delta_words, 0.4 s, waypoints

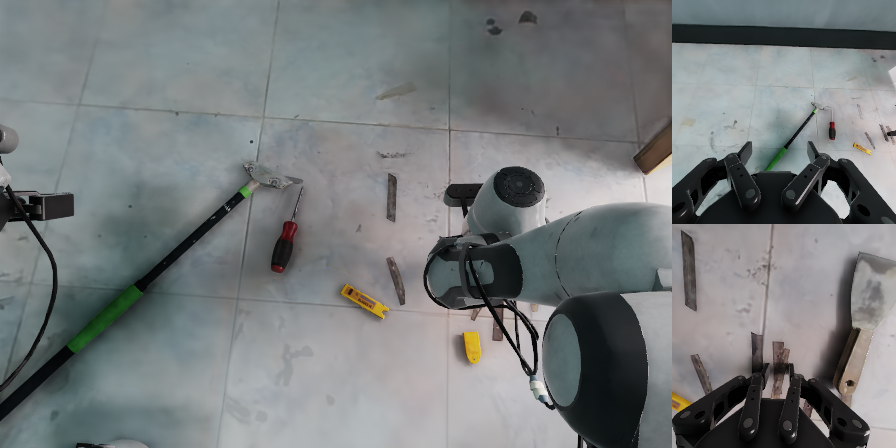R 249 1078 337, 1 100 0, 100 -1 1, 36. L -386 700 305, 5 88 47, 100 -3 -5, 89. Camera 1090, 0 93 36, 100 0 0

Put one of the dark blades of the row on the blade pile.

R up 1 tipaway 0 close 19 L right 0
